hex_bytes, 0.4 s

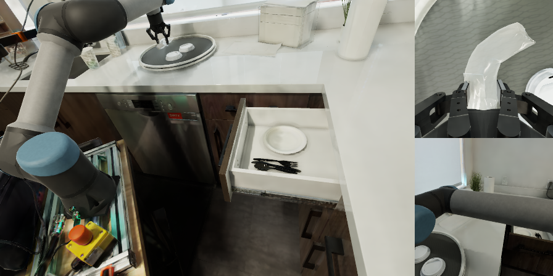R -313 339 1214, -2 99 13, 100 1 10, 36. Camera 420, -11 67 73, 99 16 0

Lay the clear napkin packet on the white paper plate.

8027F7808800800800FFF
